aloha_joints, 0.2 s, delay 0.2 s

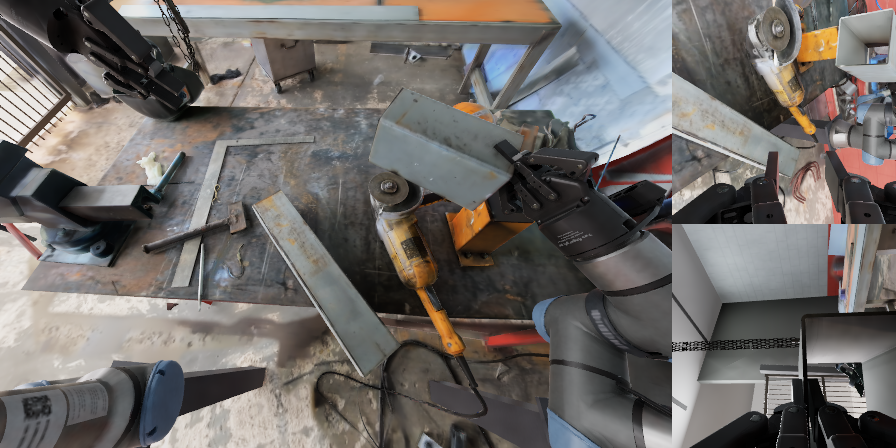R joints -21 -90 -147 66 56 88, 410 -211 400, 81 57 13, 7 13 -99, 5. L joints -77 -89 -80 -124 46 37, 454 283 457, -11 -74 -66, -21 -63 74, 34. Camera 129 8 655, 49 7 -87, 7 -100 -3
[-1.337, -1.547, -1.392, -2.172, 0.808, 0.651, 0.39, -0.374, -1.573, -2.565, 1.156, 0.986, 1.531, 0.06]

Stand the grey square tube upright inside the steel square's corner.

[-1.514, -1.873, -1.099, -2.594, 0.583, 0.928, 0.39, -0.179, -1.765, -2.294, 1.211, 0.783, 1.453, 0.00]
